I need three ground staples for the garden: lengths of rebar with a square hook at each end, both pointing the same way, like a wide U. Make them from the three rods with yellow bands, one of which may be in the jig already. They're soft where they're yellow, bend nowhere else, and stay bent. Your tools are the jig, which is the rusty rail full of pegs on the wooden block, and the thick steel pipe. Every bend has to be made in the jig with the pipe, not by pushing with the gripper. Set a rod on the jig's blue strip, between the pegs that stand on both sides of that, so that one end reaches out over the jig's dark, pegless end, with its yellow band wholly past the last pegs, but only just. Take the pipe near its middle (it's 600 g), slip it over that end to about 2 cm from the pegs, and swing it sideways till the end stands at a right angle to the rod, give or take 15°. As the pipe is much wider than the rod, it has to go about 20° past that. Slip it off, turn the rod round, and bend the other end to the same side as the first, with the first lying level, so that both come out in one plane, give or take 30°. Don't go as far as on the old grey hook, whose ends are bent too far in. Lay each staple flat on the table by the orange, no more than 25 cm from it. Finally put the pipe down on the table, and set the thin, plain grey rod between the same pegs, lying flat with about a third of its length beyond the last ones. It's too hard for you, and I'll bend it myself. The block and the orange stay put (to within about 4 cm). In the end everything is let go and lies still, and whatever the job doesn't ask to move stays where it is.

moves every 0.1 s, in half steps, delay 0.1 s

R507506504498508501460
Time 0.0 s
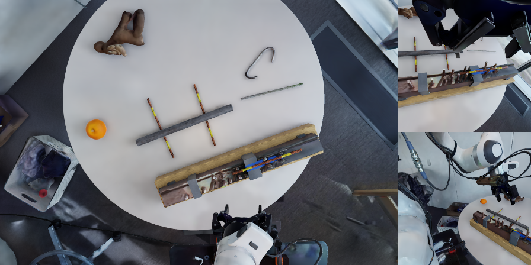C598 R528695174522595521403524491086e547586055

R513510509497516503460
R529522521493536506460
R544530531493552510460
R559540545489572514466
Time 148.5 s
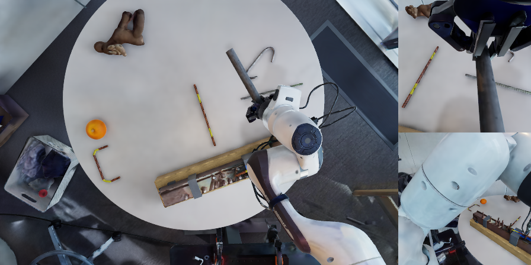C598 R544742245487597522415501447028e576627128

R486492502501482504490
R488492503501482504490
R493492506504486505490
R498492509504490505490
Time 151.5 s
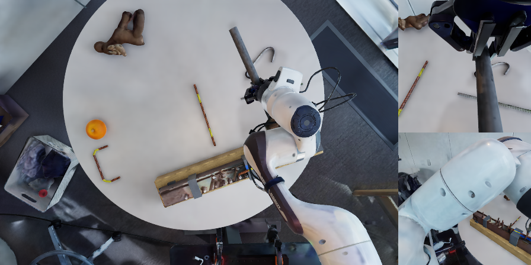C598 R545741263488595528409500459028e572638135

R540506551496546499490
R535512535496550499490
R526526509496554501490
R521532487496558501490
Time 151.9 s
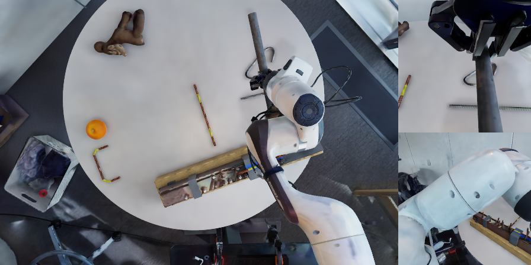C598 R550742269494595529402500480028e568643137

R518536476496560499490
R518536468498560499490
R519534459498560499490
R524530453499560498490
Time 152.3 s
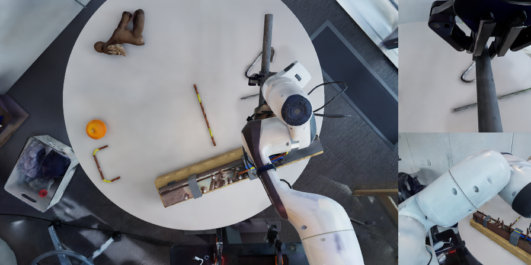C598 R551749267502596529401498512028e563644138

R528522448497562497490
R531516443497562497490
R532508439497562497490
R531502437497562497490
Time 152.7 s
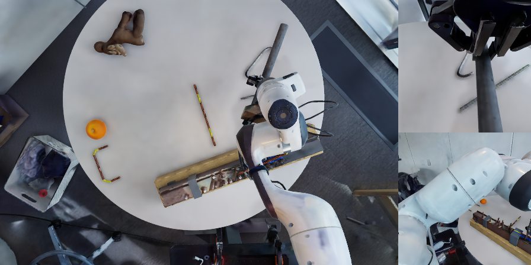C598 R553754262511596527409499541028e559642138

R534496432497562497490
R533492428498562499490
R534490425498562499490
R536490423498562499490
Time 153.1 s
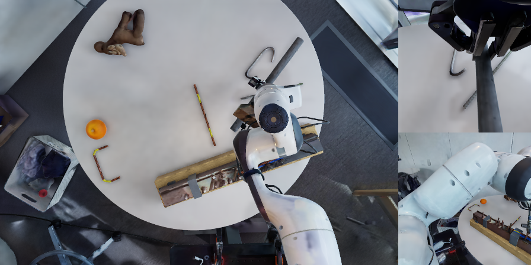C598 R555756257517596524422498562028e555639137

R535494421495562497490
R535496419495562497490
R535502419493564498490
R535504419493564498490
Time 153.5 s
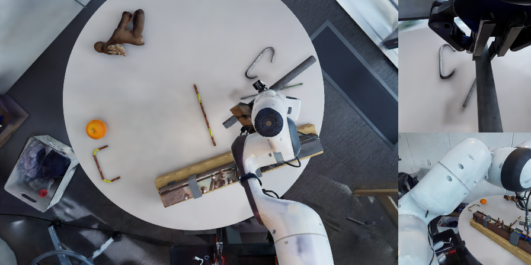C598 R558757250523596518446497584028e551636136

R535506419493564498490
R535506421493564498490
R534516423493560498490
R532524426493556498490
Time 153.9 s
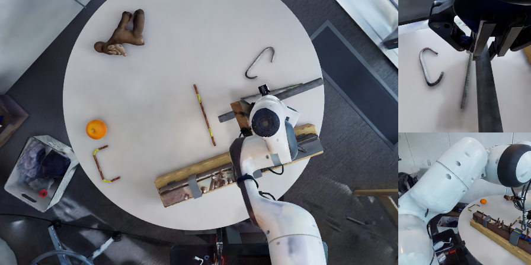C598 R560760244526596511469497595028e549636136

R528532440493542498490
R523536451493528496490
R521538465493516496490
R519532472494512495490
